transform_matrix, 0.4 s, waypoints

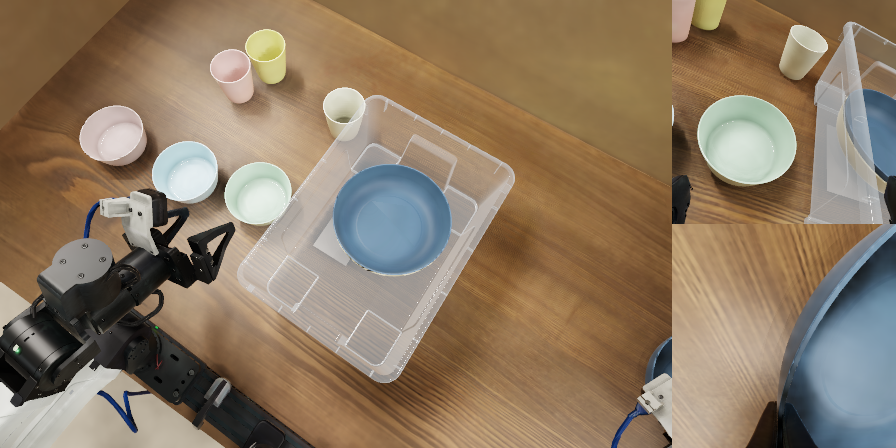R 343 -492 49, 24 -10 -97, 89 -38 26, 4. L 209 241 168, 92 -2 -40, 15 -91 39, 95. Camera 155 -39 755, 25 19 -95, 55 -83 -2
right matrix: 0.397 0.887 0.237 0.343 0.918 -0.384 -0.101 -0.492 0.001 0.258 -0.966 0.049; gripper: 0.004
left matrix: 0.372 0.145 0.917 0.209 0.416 -0.909 -0.025 0.241 0.830 0.391 -0.398 0.168; gripper: 0.095

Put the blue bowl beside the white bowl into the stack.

right matrix: 0.379 0.895 0.234 0.343 0.925 -0.367 -0.098 -0.450 -0.002 0.254 -0.967 0.107; gripper: 0.000
left matrix: 0.371 0.145 0.917 0.209 0.416 -0.909 -0.024 0.241 0.830 0.391 -0.398 0.168
